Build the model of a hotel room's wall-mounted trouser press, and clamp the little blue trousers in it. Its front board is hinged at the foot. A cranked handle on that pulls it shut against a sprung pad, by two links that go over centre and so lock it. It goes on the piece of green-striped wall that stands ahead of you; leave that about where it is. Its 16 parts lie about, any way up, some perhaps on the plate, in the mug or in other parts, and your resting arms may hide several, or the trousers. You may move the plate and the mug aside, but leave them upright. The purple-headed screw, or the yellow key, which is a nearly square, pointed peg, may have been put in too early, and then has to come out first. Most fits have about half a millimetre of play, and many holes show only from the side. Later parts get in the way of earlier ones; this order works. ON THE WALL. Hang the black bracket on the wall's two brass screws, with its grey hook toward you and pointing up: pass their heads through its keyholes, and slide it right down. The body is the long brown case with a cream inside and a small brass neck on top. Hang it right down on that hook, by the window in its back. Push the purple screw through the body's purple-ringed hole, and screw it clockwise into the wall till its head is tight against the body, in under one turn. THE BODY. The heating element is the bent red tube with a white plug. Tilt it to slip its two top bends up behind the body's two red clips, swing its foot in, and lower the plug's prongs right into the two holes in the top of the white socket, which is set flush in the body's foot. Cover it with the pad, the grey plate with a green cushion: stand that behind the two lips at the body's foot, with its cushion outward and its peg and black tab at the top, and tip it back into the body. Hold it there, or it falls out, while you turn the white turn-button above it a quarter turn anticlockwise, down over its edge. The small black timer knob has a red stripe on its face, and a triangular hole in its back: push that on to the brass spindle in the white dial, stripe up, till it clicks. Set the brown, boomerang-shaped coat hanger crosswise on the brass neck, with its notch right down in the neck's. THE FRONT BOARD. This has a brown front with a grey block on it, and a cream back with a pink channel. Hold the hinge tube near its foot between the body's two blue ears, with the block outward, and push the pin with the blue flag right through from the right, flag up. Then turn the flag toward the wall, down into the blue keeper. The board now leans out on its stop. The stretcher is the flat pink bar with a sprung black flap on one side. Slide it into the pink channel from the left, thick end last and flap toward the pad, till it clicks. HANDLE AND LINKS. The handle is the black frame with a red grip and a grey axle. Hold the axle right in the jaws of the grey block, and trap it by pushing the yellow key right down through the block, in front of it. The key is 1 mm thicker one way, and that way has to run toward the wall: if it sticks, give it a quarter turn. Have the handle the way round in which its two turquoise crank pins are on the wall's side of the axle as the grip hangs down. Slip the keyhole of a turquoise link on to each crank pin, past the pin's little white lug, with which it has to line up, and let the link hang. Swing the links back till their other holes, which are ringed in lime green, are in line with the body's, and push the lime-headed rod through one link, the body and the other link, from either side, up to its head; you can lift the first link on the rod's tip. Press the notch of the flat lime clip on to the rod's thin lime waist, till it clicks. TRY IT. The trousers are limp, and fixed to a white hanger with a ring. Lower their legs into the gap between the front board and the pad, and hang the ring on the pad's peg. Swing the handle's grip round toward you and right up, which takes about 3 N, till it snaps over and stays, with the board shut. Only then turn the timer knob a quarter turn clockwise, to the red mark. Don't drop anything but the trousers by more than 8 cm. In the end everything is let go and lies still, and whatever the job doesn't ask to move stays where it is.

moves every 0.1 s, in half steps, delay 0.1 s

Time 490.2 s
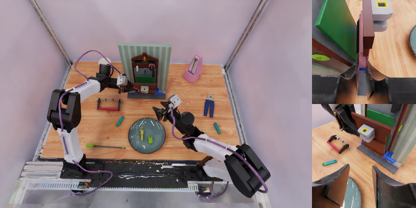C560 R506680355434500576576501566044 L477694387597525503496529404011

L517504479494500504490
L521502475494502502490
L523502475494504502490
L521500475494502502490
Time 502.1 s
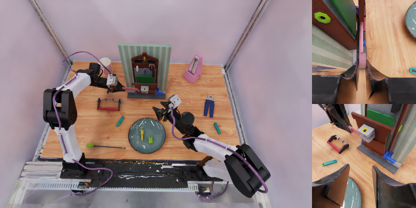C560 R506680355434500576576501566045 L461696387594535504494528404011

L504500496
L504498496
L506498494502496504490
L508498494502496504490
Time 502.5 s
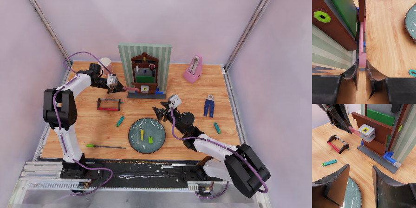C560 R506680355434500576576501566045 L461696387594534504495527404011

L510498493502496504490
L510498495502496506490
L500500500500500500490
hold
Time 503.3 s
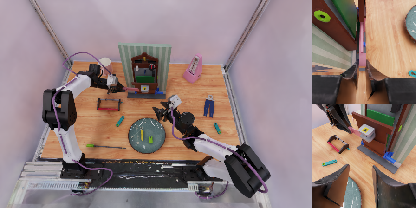C560 R506680355434500576576501566045 L461696386594533506496527404011

L500494500502498506490
L500494502502498506490
L500494502502498506490
L500494500502498506490
L500494502502498506490
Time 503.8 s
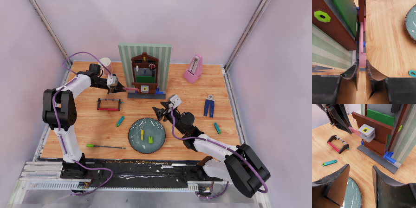C560 R506680355434500576576501566045 L461696386594533505496527404011

L500494502502498506490
L500496502502498504490
L500496502
L498496502
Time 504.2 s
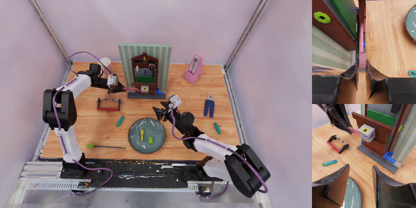C560 R506680355434500576576501566045 L462696386594534505496526404011

L498496502
L498496502
L496498502
L496498500
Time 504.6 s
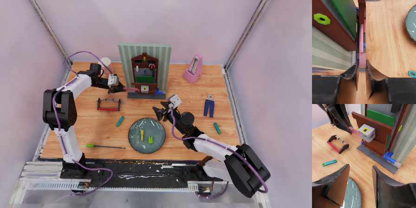C560 R506680355434500576576501566045 L462696386593535506496526404011

L494500500
L494500500
L494500500
L494500500
L494500500
L496500500
L496500500
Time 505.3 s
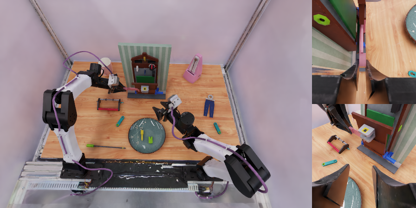C560 R506680355434500576576501566045 L462696386593535506496527404011

L496500500
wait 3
L504500500
L508498500
L510498499
L510498499
L514498501
L516498501500502502490
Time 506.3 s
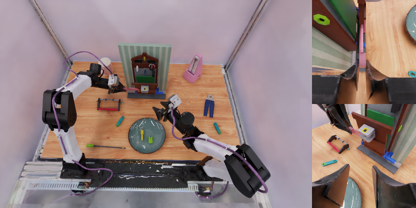C560 R506680355434500576576501566045 L462696386593535506496527404011

L520498501
L522498503
L522498503
L522498503
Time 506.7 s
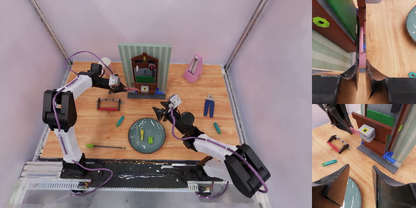C560 R506680355434500576576501566045 L463696386593535506496527404011

L518498503
L514498501
L514498501
L514498501
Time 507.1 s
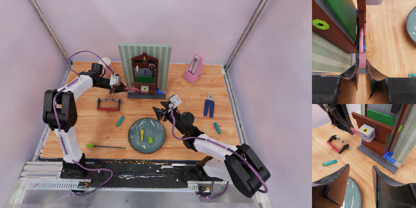C560 R506680355434500576576501566045 L464696386593536506496527404011

L514498501
L514498501
L512498501
L510498501
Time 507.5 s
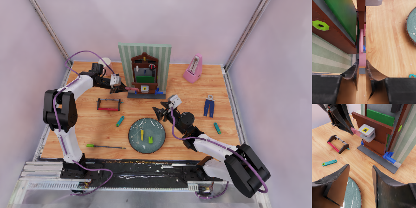C560 R506680355434500576576501566045 L465696386593536506496527404011

L506498502
L504498502
hold
hold
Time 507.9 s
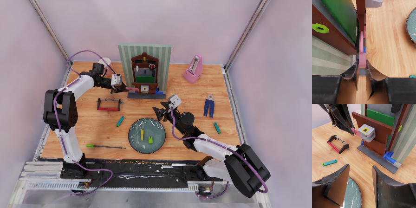C560 R506680355434500576576501566045 L466696386593536506495527404011

hold
hold
hold
hold
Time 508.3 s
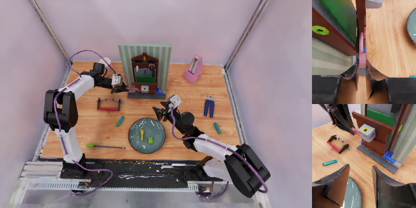C560 R506680355434500576576501566045 L466696386593537506495527404011

L504500500
L510500499
L516500499
L520500499
L522500499
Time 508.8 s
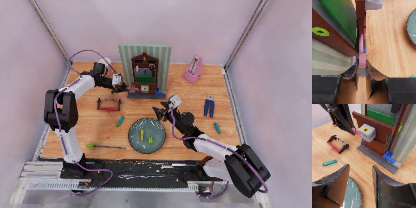C560 R506680355434500576576501566045 L467695386593537505495526404011

L522500499502500496490
L522500497
L522500497
L518498497
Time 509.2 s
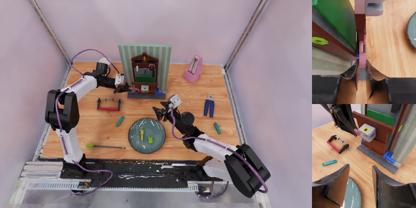C560 R506680355434500576576501566045 L470696386593537505495526404011

L518498497
L518498497
L520498497
L522498497
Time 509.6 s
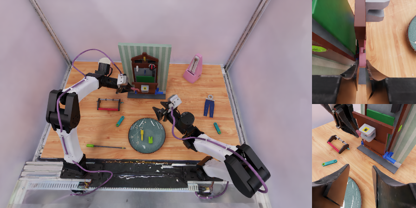C560 R506680355434500576576501566045 L473696386593536505495525403011

L524498497
L524498497
L524498497
L522496493506504496490
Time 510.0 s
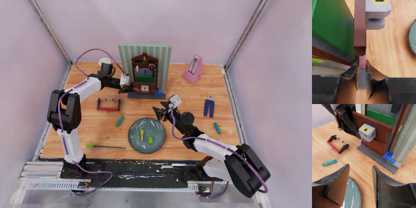C560 R506680355434500576576501566045 L477696386593536505495525403011

L521494489506506494490
L521492487506508492490
L521492487506508494490
L527490482508510492490
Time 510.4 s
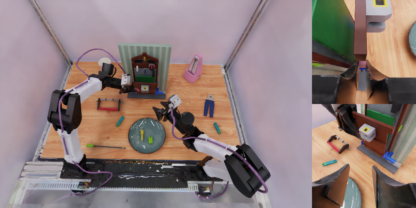C560 R506680355434500576576501566045 L478696386593536505496525403011

L531488480507512490490
L535486476507514490490
L537484476507514490490
L537486476507514490490
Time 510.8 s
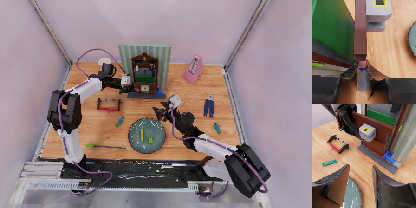C560 R506680355434500576576501566045 L478696386593536505496525403011

L537484476507514490490
L537486476507514490490
L537484476507514490490
L537486476507514490490
L537486476507514490490
L537486476507514490490
L537486476507514490490
L529488482506512492490
L523490487506508494490
L517492489504508494490
L514494493504506496490
L510494495502504496490
L510494495
L510494495
L506496498502502498514
L500498502500500500509
L500498504500500500508
L492498508
L487498513
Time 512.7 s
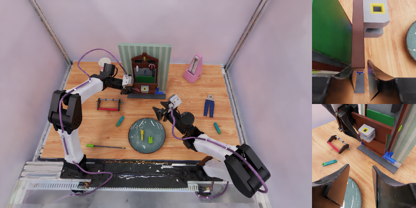C560 R506680355434500576576501566045 L479695385593536504494524403020

L487502511
L487502513
L487502513
L491502511
L493502510
L493500510
L492500508
L494502508
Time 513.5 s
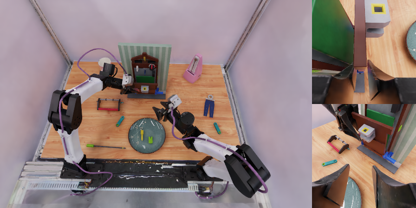C560 R506680355434500576576501566045 L479695385593536504495524403020

L498502504
hold
hold
L502504498
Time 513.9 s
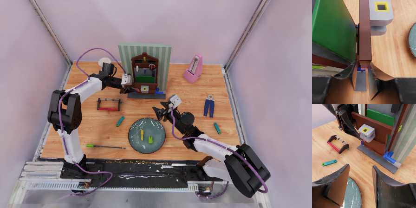C560 R506680355434500576576501566045 L478695386593536505495525403020

L502504498
L502504498
L502504498
L502504498
L502504498
L502504498
L502504498
L502504498
L502504498
L502504498
hold
R526492507 L484498497
R555482513502504500500 L468490498
R579474518 L458486496
R583470511502502500500 L450482497
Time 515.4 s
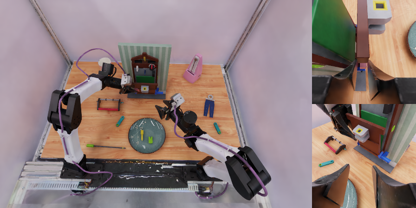C560 R512678357437498578578501563045 L477695385593536504495525403020

R574482504 L454476497
R570490502494494496500 L457476490498492504500
R568492504494492496500 L457478484494484506500
R566484504496492496500 L453478481492478508500
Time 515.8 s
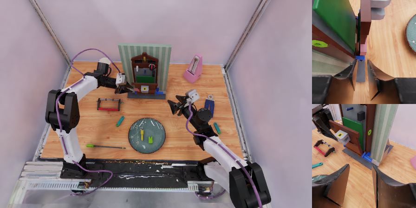C560 R527673360442496581581500558045 L471695386593537505496523403020

R566472506498492498500 L454474473491472513500
R564462506500490500500 L459468476491468517500
R562458506502490500500 L465470478491466517500
R560462507500490502500 L470476470485462519500
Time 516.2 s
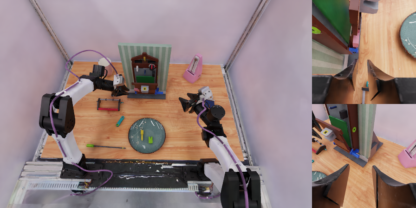C560 R541670363444497583583499556045 L466695381591541511504516401020

R556466507498490502500 L474484461479458521500
R532480504496490502500 L483486453473454524500
R510488499496490502500 L491484448473452526500
R490494497496490502500 L501486446471452526500
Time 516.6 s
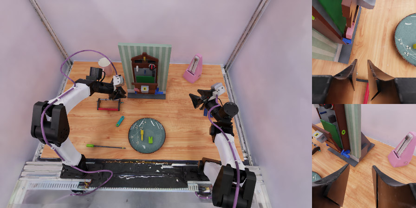C560 R552666365445495583584498555045 L464693375584550520519506402020

R490494497496492502500 L501492444471448526500
R494494500498494502500 L501498442469446526500
R494494502 L502504436467444526500
R496496502 L504506436467444526500
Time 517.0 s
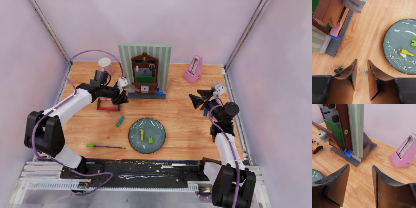C560 R551666364442496582582499558045 L468692366575561526535496406020

R498496502 L506508438469442526500
L507510440471440526500
L505512440473438526500
L505514444475436525500
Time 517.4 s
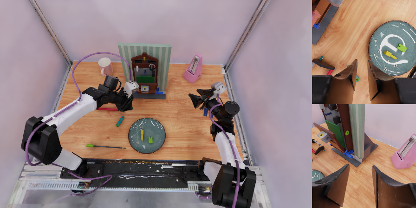C560 R551665364442495581581499558045 L474693355562573528553487416020

L505514446477436525500
L503516452479434523500
L506514460481434523500
L506516468483434523519
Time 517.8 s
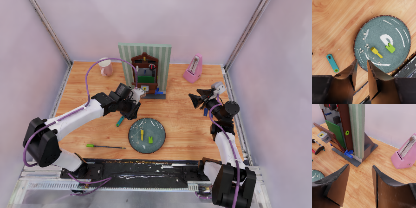C560 R551665364442496581581499558045 L479697344547583529571483431020

L510518473483434523519
L509526477483434523515
L505528480483436523500
L501528482483436523500
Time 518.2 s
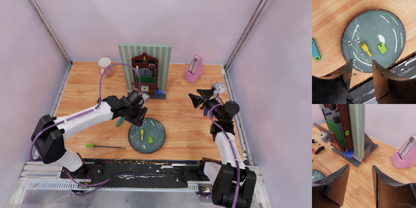C560 R551665364442496581581500558045 L484701337533591527586483452039

L499526484483440523500
L494516492491452519500
L492516496491458519500
L488514497493462516500
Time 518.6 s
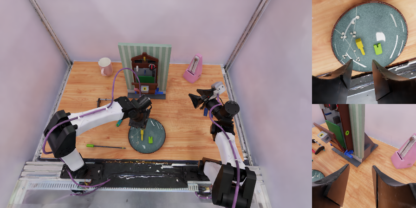C560 R551665364442496581581500558045 L486706333520596521596486474039

L492512498493466516500
L490510501497472516500
L488508501497476516500
L488506503497478514500
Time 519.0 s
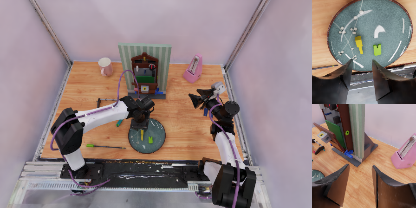C560 R551665364442496581581500558045 L487709332513598516599489487039

L488508501497478516500
L488510499495478516500
L488508499495480516500
L488504499497484512500
